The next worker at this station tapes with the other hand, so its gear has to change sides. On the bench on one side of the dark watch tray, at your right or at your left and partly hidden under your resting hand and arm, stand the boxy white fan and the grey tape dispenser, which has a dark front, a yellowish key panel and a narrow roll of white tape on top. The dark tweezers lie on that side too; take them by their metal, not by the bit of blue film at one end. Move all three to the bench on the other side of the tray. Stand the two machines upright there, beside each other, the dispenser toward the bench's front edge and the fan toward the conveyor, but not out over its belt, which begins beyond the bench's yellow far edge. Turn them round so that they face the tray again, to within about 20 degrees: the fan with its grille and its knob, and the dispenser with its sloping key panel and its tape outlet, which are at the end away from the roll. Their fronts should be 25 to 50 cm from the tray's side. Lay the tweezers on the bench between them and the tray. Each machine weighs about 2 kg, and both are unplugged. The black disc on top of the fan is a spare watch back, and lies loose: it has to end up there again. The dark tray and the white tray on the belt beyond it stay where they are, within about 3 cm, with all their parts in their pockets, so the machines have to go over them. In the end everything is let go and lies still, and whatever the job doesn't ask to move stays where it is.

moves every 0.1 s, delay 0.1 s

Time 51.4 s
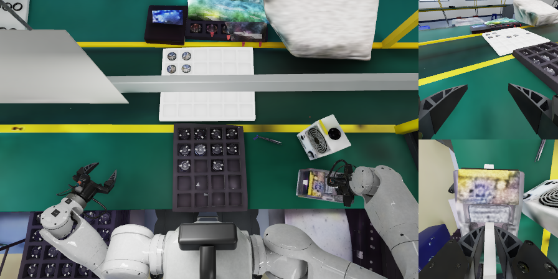C577 R623733255509600499515500599014e603623192 L393745274528559576593502464090e429727172

R483500501
R483500501
R482500502
R481500502
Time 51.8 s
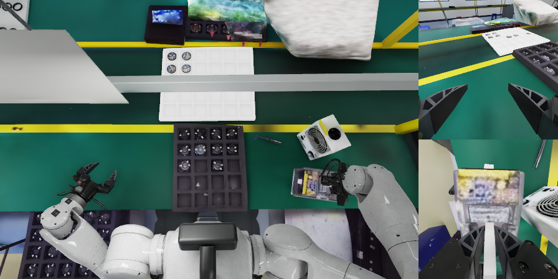C577 R618733255508600499515500599014e602623192 L393745274528559576593502464090e429727172

R482500502
R482500501
R482500501
R482500501
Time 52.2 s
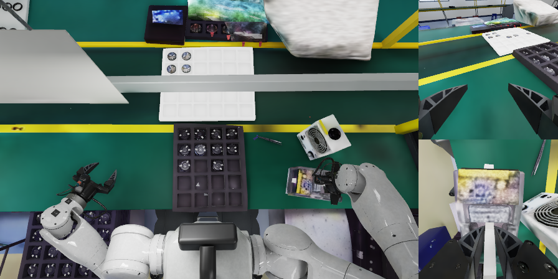C577 R612732256508600499515500599014e602623192 L393745274528559576593502464090e429727172

R483500502
R483501502500498500490
R482501503
R480502502500497501490
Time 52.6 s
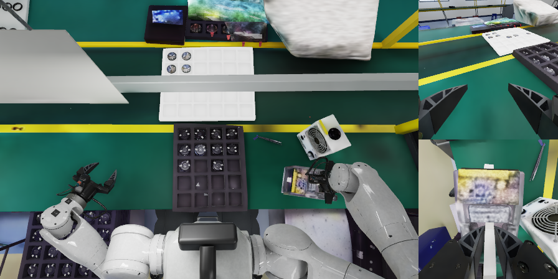C577 R607731257509600499515499599014e602623192 L393745274528559576593502464090e429727172

R480502502500497501490
R481502502
R481501503499498501490
R481501502499497501490
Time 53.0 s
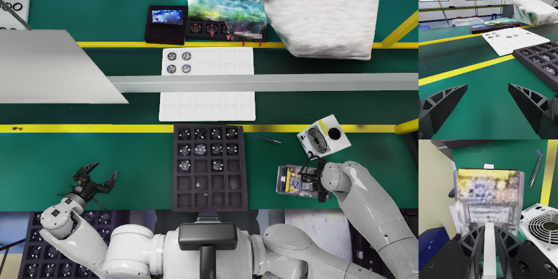C577 R601730258509600500513499599014e603623193 L393745274528559576593502464090e429727172

R481502501499497502490
R482502502499497501490
R482502503499496501490
R481502504500495501490
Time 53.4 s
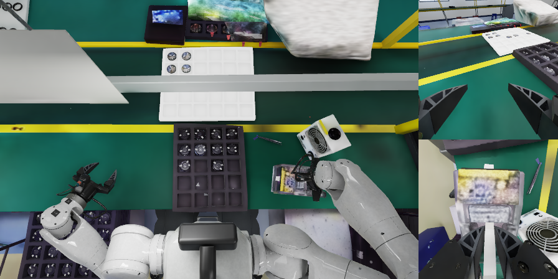C577 R595730260509600500510499600014e604624195 L393745274528559576593502464090e429727172

R481503504500496501490
R482503504499496501490
R482502504499495501490
R481502503499495501490
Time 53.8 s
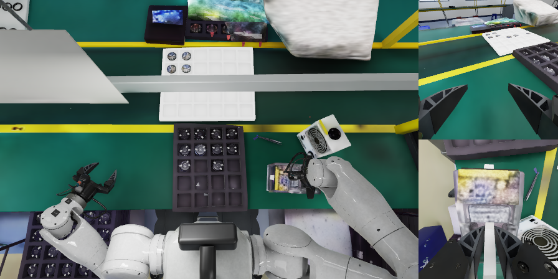C577 R589730262509600501505499600014e606625198 L393745274528559576593502464090e429727172

R485502502500496501490
R485502504500495501490
R485502506499494501490e509511511
R483503507499493501490e510512513
